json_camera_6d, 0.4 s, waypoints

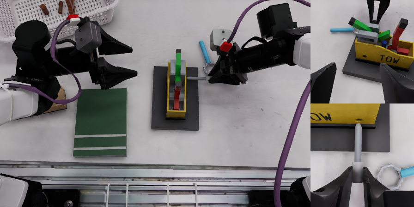R 148 -70 703, -82 18 54, 3 -93 36, 14. L -59 -98 614, 98 -17 14, 21 91 -35, 60. Camera 690, -1 -36 -93
{"right": {"position": [0.148, -0.070, 0.703], "rotation": [-0.568, -0.308, -0.763, 0.030, -0.934, 0.355], "gripper": 0.014}, "left": {"position": [-0.059, -0.098, 0.614], "rotation": [0.066, -0.372, -0.926, 0.210, 0.912, -0.352], "gripper": 0.060}}

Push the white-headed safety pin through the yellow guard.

{"right": {"position": [0.145, -0.070, 0.704], "rotation": [-0.563, -0.312, -0.765, 0.026, -0.932, 0.361], "gripper": 0.000}, "left": {"position": [-0.059, -0.098, 0.614], "rotation": [0.066, -0.375, -0.925, 0.210, 0.911, -0.354], "gripper": 0.060}}
